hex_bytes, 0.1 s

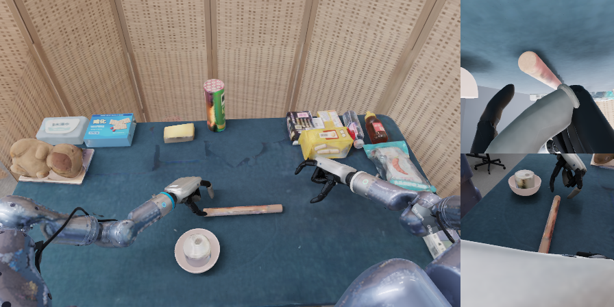R 211 719 496, -80 55 -25, -33 -5 94, 91, tips -34 80 129, -50 158 131, -43 84 83, -61 79 76, -73 80 61. L -71 806 489, 77 60 -21, 26 0 97, 54, tips 17 90 124, 34 139 142, 29 76 82, 46 81 73, 59 83 56. Camera 851, 0 76 65, 100 0 0

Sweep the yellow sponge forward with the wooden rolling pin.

8008008008008008000008008008008008008008008008008008008008008008008387EC83C7D87A27E97BD800800800800800800800800800800800800800800800
